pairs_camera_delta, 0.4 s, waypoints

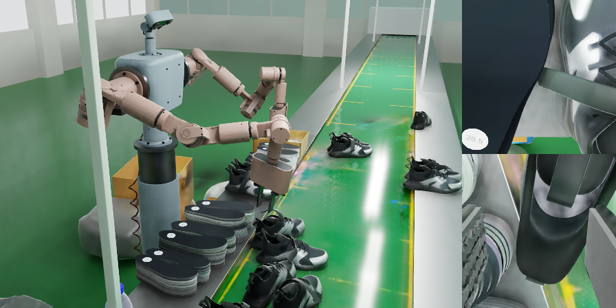R 121 185 1710, -11 88 46, 79 36 -49, 39. L 204 -42 2187, -5 93 36, -35 32 -88, 81. Camera 890, 0 -94 -34

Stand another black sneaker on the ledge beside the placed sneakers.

R: position x=-20 y=+51 z=+28 rotation rx=+0.9 ry=-2.4 rz=-0.1 grip=-7 | L: position x=+0 y=+0 z=+0 rotation rx=+0.0 ry=+0.1 rz=+0.1 grip=+1
